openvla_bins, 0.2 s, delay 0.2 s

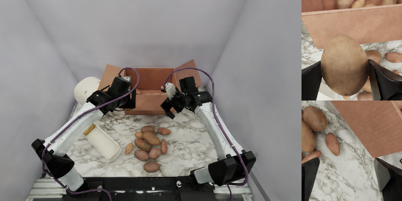R 119 43 717, -46 11 88, 61 -68 40, 92. L -131 13 714, 13 -14 98, 99 5 -12, 71. Camera 851, 0 -62 -78

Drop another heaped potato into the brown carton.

129 148 141 125 122 112 255 128 121 129 131 129 130 82
